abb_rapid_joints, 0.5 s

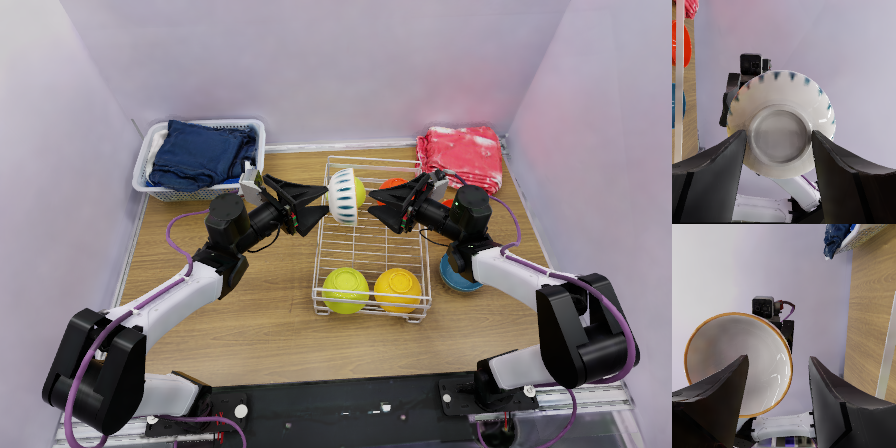R joints 13 82 38 42 -38 88, 348 -89 260, 63 77 -1, -1 -1 -100, 49. L joints -27 80 44 36 25 -95, 331 27 298, 63 -78 0, 7 6 100, 55. Camera -134 25 896, 56 -3 -83, -6 -100 0
T_ROB_R: MoveAbsJ [12.7,81.5,37.9,42.5,-37.9,88.4], vmax, fine, tool0;
T_ROB_R: g_MoveTo 49.5;
T_ROB_L: MoveAbsJ [-26.6,79.6,44.1,35.9,24.8,-95.4], vmax, fine, tool0;
T_ROB_L: g_MoveTo 54.8;

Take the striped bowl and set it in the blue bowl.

T_ROB_R: MoveAbsJ [12.7,81.5,37.9,42.6,-37.9,88.4], vmax, fine, tool0;
T_ROB_R: g_MoveTo 49.7;
T_ROB_L: MoveAbsJ [-26.7,79.9,45.1,37.9,24.8,-95.2], vmax, fine, tool0;
T_ROB_L: g_MoveTo 14.0;
